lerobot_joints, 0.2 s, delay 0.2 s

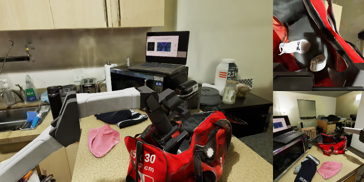R joints -20 149 146 -61 6 -4, 521 -207 124, 38 -24 -89, -31 -94 12, 74. Camera 115 -529 561, 61 72 -34, 75 -65 -4
{"j1.pos": -19.6, "j2.pos": 148.7, "j3.pos": 146.1, "j4.pos": -61.2, "j5.pos": 5.5, "j6.pos": -4.5, "grip.pos": 100}

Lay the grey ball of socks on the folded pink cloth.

{"j1.pos": -15.4, "j2.pos": 152.8, "j3.pos": 142.1, "j4.pos": -57.9, "j5.pos": 22.4, "j6.pos": 9.3, "grip.pos": 100}
